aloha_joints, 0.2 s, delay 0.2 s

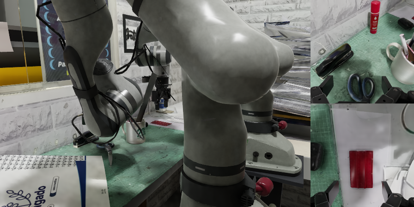R joints 38 52 -71 -118 60 120 -60, 506 -481 88, 0 0 -100, -9 -100 0, 77. L joints 34 39 -52 -149 0 211 45, 517 -41 95, 48 -53 -70, -74 -67 -1, 87. Camera -121 631 372, 50 -84 -20, -86 -51 0
[0.585, 0.681, -0.912, -2.598, 0.005, 3.681, 0.782, 0.99, 0.667, 0.902, -1.236, -2.058, 1.047, 2.103, -1.053, 0.87]

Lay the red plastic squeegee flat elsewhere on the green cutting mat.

[0.726, 0.577, -1.036, -2.649, 0.033, 3.598, 0.717, 1.00, 0.678, 0.909, -1.244, -2.060, 1.050, 2.097, -1.048, 0.88]
